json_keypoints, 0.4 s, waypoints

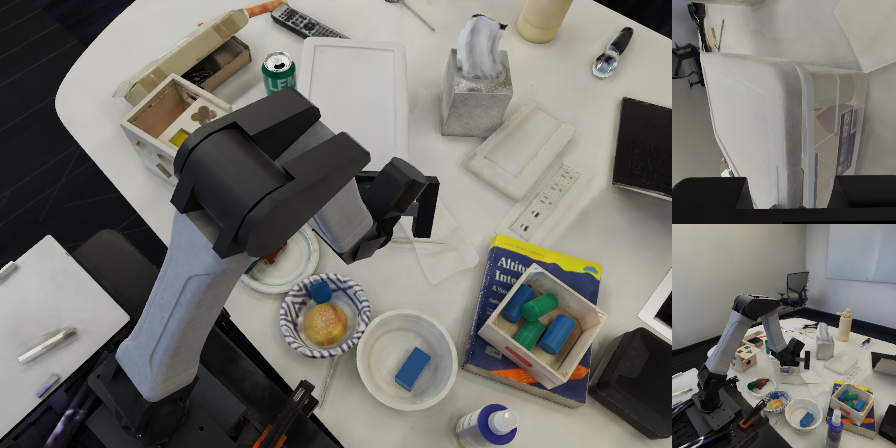R 428 83 135, 62 53 -57, -47 -32 -82, 15. Camera 77 -204 836, 35 29 -89, 65 -76 1
{"arm": {"points": [352.9, 19.3, 203.5, 436.1, 89.0, 149.4, 419.6, 77.7, 120.8]}}

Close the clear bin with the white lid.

{"arm": {"points": [352.1, 19.0, 205.8, 432.3, 84.9, 144.8, 422.7, 78.6, 128.5]}}
